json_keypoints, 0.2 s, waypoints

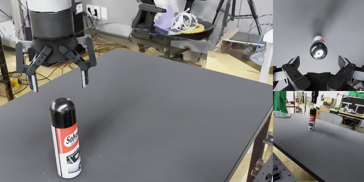R 504 93 222, -1 0 -100, -64 -77 0, 85. Camera 10 475 535, 55 -69 -47, -78 -62 0
{"arm": {"points": [505.4, 93.0, 341.9, 537.7, 133.8, 221.7, 470.7, 53.2, 222.1]}}

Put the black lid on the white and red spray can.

{"arm": {"points": [504.8, 93.9, 354.8, 537.9, 133.8, 234.5, 470.7, 53.1, 235.1]}}
